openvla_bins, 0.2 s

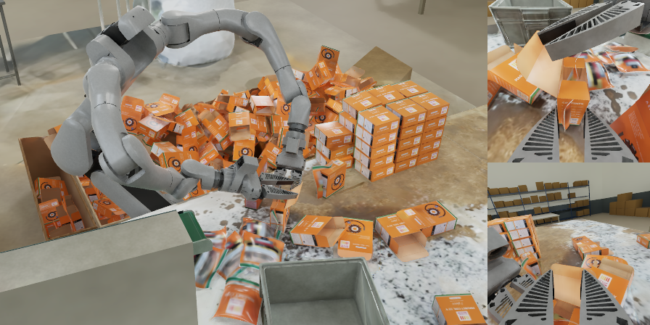R 150 83 1846, 93 14 34, 17 67 -73, 51. L 134 128 1960, -20 96 -21, -98 -18 13, 48. Camera 1270, 0 -83 -56

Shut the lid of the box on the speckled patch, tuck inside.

129 128 129 128 128 128 109 128 128 128 128 128 128 99
